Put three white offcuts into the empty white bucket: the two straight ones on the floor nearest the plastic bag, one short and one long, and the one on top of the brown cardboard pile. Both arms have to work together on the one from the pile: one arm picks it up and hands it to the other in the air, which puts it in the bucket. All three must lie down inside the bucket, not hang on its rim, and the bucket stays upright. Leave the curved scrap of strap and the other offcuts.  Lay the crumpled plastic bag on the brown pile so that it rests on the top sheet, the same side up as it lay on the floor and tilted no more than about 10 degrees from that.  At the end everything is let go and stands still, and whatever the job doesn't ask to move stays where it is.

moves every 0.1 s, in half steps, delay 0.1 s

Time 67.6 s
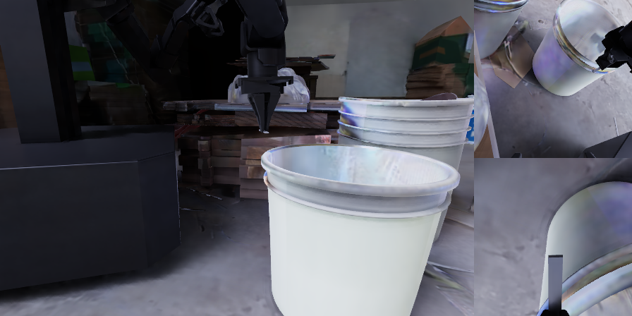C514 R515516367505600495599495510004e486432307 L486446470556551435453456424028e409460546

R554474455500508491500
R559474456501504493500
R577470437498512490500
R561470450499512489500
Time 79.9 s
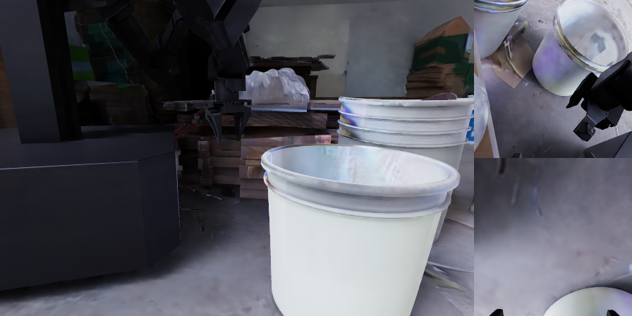C514 R492527403502600503591497542049e494455327 L486446470556551435453456424028e409460546

R473532543501490502505e518514549
R462538561502488504500e523522569
R476522544500490500500
R492522541500494500506
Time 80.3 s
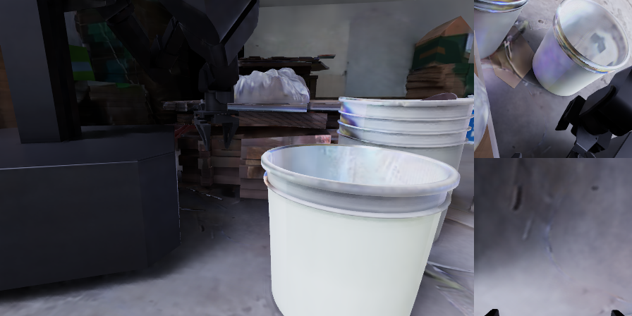C514 R485534411500600503588498548053e496460336 L486446470556551435453456424028e409460546

R493534543500494500506
R481546559501490502500
R475534542502492504500
R484538533499494503507
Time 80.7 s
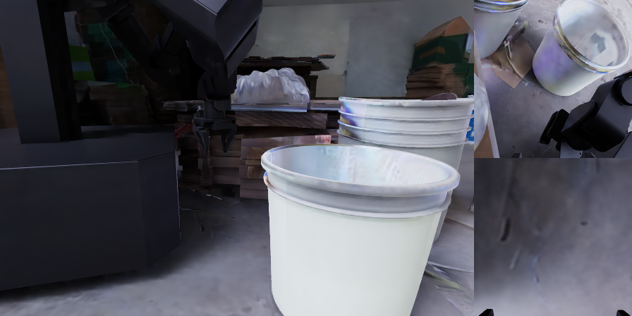C514 R482540421499600505585498552058e497465346 L486446470556551435453456424028e409460546

R492544536498494501507
R485554553499492503505
R484536542501494502500
R493540532498496501507
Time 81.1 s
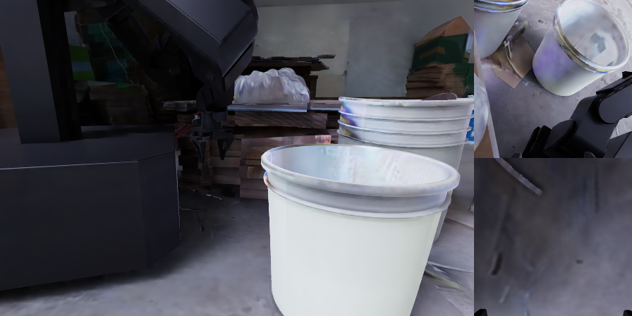C514 R479547429498600506583498556065e496469356 L486446470556551435453456424028e409460546

R500550533498494501507
R493562547498492501505
R489540538
R494542529496496502508
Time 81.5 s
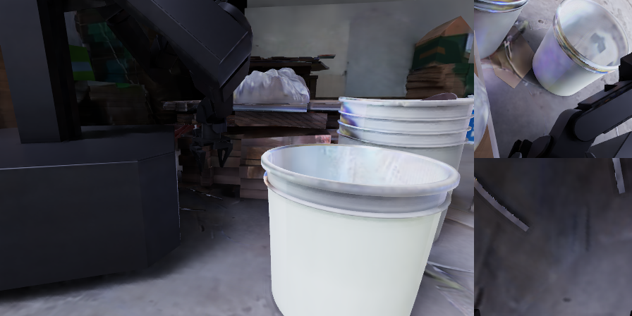C514 R478556437498600506580498560071e494473366 L486446470556551435453456424028e409460546

R501548530499496503507
R500552538498496501500
R493542534
R499526516
